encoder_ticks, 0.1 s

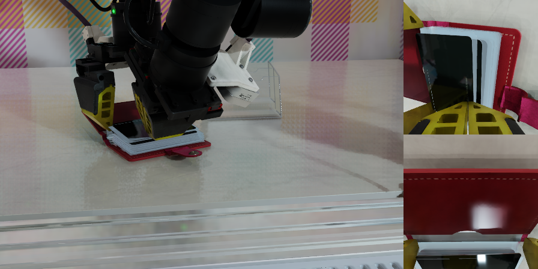R joints 53 133 107 -67 -1 27, 261 45 26, -4 -3 -100, 44 -90 1, 88. L joints -71 112 67 -47 -36 -6, 199 33 28, 53 24 -81, -74 -34 -58, 0. Camera -373 65 197, 94 -14 -30, -14 -99 0
2653,3562,3268,1289,2042,2360,88,1244,3326,2808,1509,1639,1981,0

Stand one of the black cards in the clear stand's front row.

2654,3553,3262,1293,2043,2360,93,1245,3335,2801,1517,1673,1978,0
